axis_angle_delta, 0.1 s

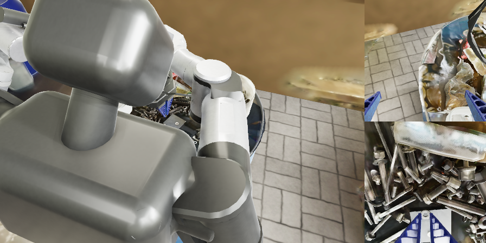R 408 60 29, 0 -1 -100, 94 -34 0, 12. L 438 317 201, 78 -22 -58, -25 -97 3, 103. Camera -172 -220 773, 59 22 -78, 35 -94 0

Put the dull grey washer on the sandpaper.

right position: 0.0 0.1 0.5; rotation: 0.83 -0.36 0.42 0.2; gripper: 0.0
